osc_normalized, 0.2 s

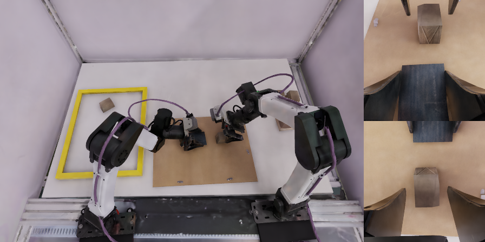R 302 -155 55, -5 64 -77, 100 5 -2, 63. L 311 -54 21, 1 -97 -26, -100 -2 1, 65. Camera -98 30 856, 51 -1 -86, -7 -100 -3

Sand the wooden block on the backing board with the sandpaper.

[0.003, 0.000, 0.002, 0.000, 0.000, 0.000, -0.48, 0.000, 0.000, 0.000, 0.000, 0.000, 0.000, 0.45]
